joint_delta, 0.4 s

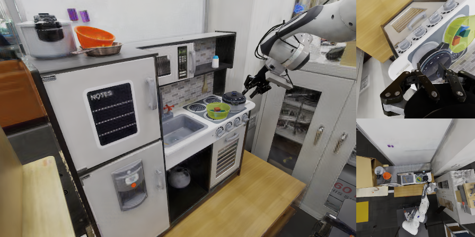R joints -38 41 2 -83 36 138 -23, 684 -414 91, 51 16 -84, 49 75 45, 45. Camera 221 457 469, 67 -57 -48, -66 -75 -3

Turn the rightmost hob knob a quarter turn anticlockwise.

R379543586489657464376499
